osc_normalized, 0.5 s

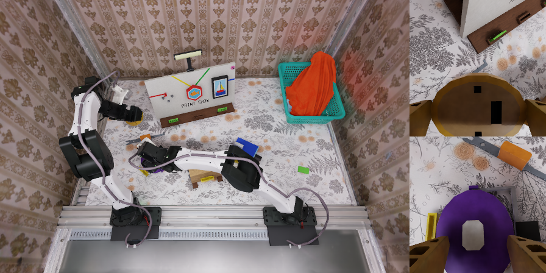R 232 253 58, 41 48 -78, 76 -65 0, 54. L 373 330 174, 28 -45 -85, -31 -88 36, 84. Camera -165 4 949, 49 2 -87, 0 -100 -3

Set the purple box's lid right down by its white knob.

[0.008, 0.019, -0.022, 0.000, 0.000, 0.000, -0.17, 0.001, 0.001, 0.002, 0.008, -0.005, -0.003, -0.64]
